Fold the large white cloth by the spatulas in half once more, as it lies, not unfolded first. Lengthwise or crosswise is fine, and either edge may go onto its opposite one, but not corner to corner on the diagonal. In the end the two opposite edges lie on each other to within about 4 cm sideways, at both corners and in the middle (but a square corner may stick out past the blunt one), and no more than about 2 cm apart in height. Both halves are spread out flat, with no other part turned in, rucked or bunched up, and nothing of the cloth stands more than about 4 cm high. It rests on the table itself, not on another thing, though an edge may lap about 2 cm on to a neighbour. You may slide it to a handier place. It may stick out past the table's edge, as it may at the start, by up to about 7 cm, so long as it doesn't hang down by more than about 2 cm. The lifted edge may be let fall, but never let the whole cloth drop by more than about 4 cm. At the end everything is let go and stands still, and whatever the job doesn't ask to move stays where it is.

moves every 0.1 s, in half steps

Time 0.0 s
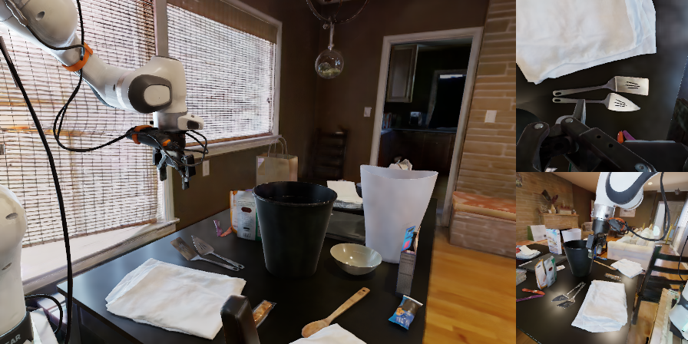C512 R441558460497598518416488553089e387456349

R482524498498496500492
R463548497496494499492
R447568497496490499483
R439578500496490497489
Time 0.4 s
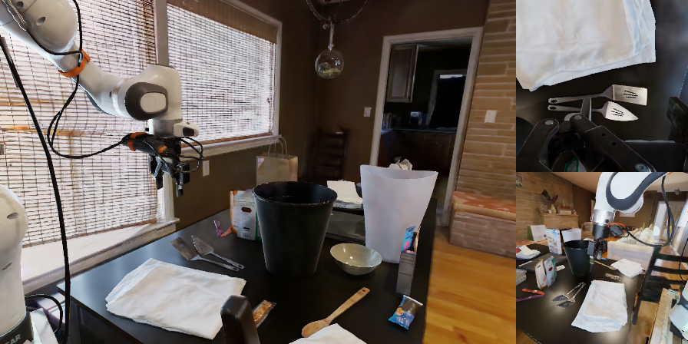C512 R437564459497599516415489551074e387456350

R437580500496490497492
R456558502497494496500
R458556502497494496489
R456560500496494497489
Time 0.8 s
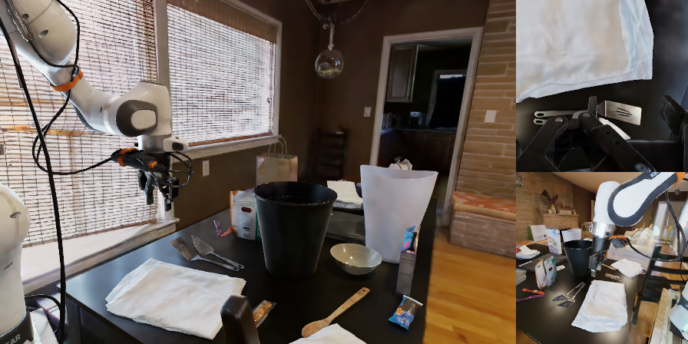C512 R429574458497599513412491546063e388456353

R447570499496494497491
R458554502
R456558502496496497488
R456560502496494497488
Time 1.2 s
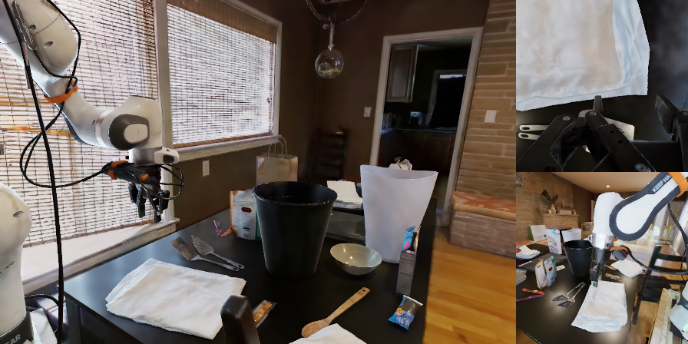C512 R422583458497599510410493543053e389456357

R448570501496492497489
R460556501497494496500
R458558500497494496500
R456562500495494495500
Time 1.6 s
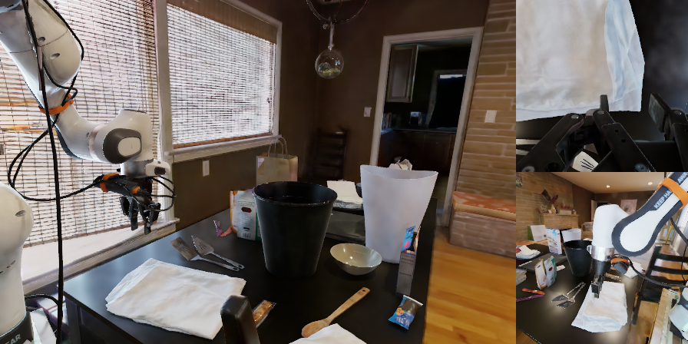C512 R415592457497600508408494540047e391456362

R448570501495492495500
R458556502496494497500
R458558502496494497500
R462556503497496496500
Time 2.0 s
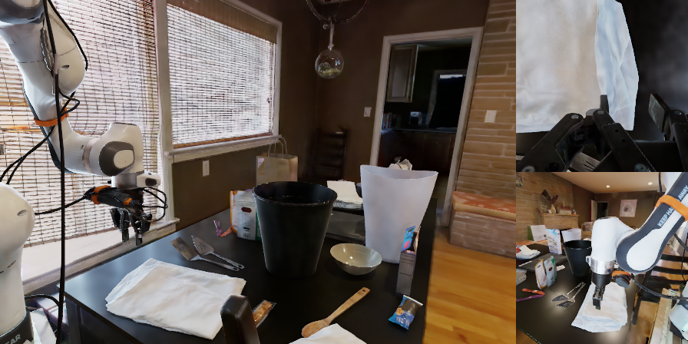C512 R408601456498600504407497536047e394457369

R460554503497496496500
R460550503498496498500
R466542502
R472534504500498498500
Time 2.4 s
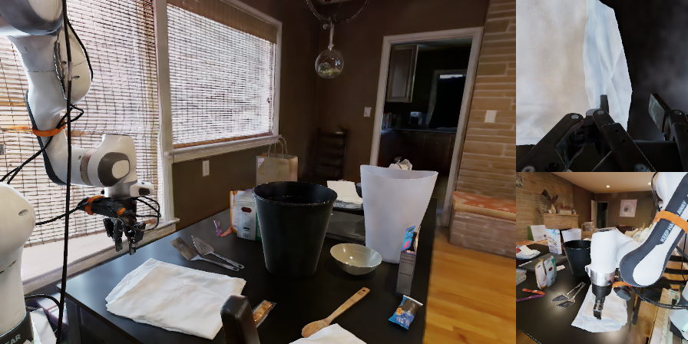C512 R403609456499600502406498533047e396459375

R478526505
R480522505500498498500
R482518504
R483516506
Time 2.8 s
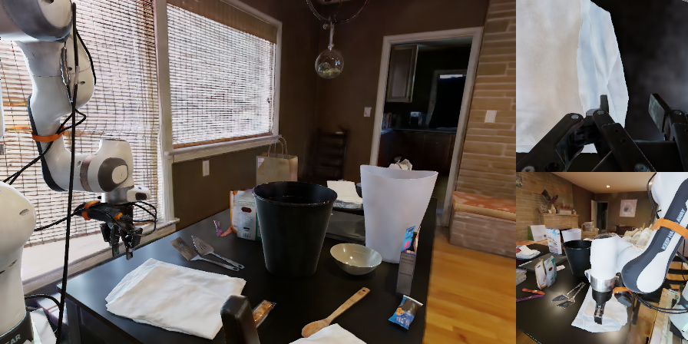C512 R401612456499600502405498532047e397460378

R483516506500498498500
R483514506
R487510508
R489506511
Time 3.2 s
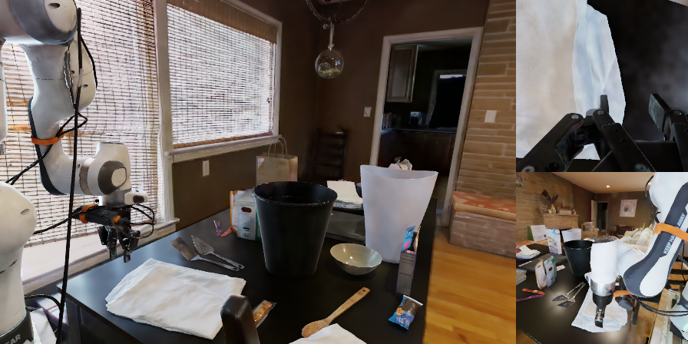C512 R399614455499600501405499531047e398461380

R493502511
R495500511
R495498511
R495498511
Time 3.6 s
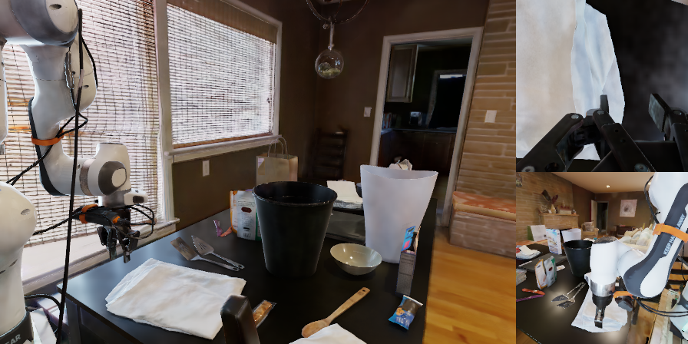C512 R399614456499600501405499531047e398461381

R495498509
R497500506
hold
hold
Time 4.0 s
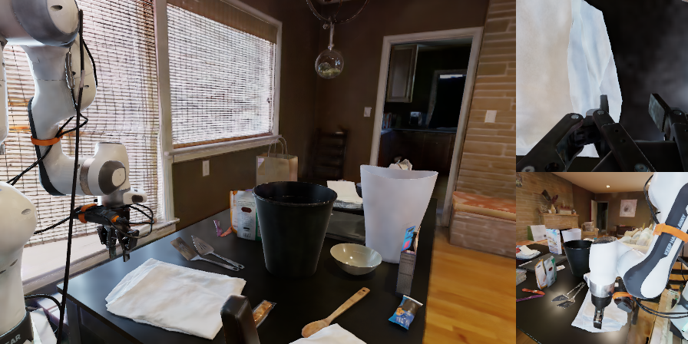C512 R398614457500600502405499531047e398461381

hold
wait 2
R500524498
R498542498
R497556496
